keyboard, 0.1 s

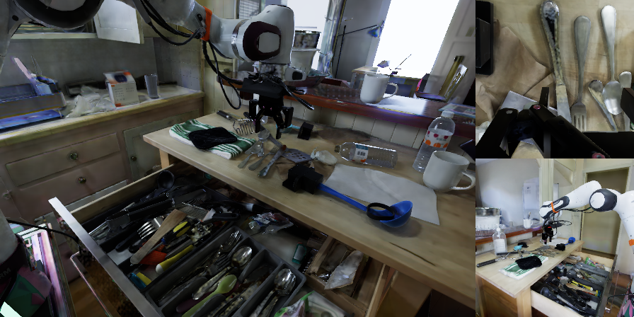R 104 300 719, 0 100 -1, -79 0 61, 71. Camera 402, 1 48 88, 100 -3 0

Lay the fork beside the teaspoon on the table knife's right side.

> a2 f11 w1 x40
